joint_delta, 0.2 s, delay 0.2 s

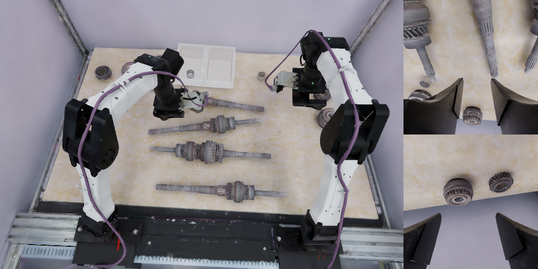R joints 2 127 121 -78 14 -83, 455 -361 136, 11 -22 -97, 99 -8 13, 90. L joints -23 116 100 -66 7 72, 386 157 106, 7 -18 -98, -99 9 -9, 48. Camera -81 16 840, 46 2 -89, 4 -100 0

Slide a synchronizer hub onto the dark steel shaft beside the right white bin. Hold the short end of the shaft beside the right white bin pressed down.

R445503434566543423501 L537601656430528556501
